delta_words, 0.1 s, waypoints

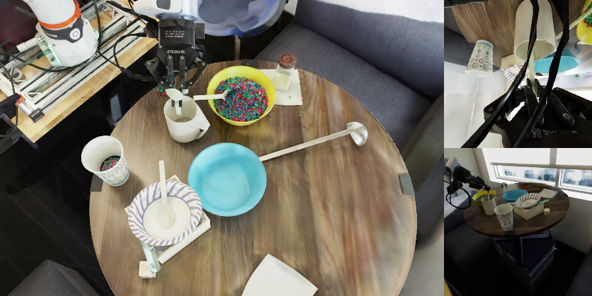R -95 623 433, -2 59 -81, 100 4 0, 12. Camera 786, 0 89 46, 100 0 0

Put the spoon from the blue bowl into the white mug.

R right 1 down 54 away 14 tipaway 1 tipright 2 close 12
